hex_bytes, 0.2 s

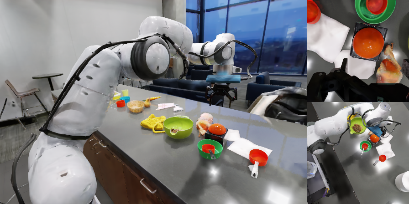R 326 303 720, -1 100 -3, -88 1 47, 89. Camera 526, -2 33 94, 100 7 0

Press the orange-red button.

8057FF7FF800800800000
